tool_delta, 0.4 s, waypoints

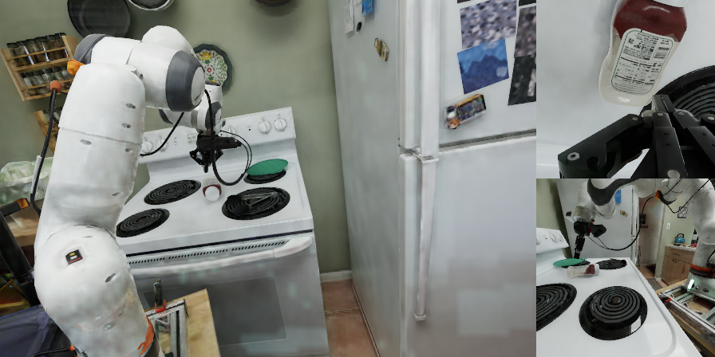R -308 340 1060, -32 92 23, -87 -19 -44, 2. Camera 443, -6 37 93, 99 17 0

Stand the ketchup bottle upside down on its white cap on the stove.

R508499504510524510560
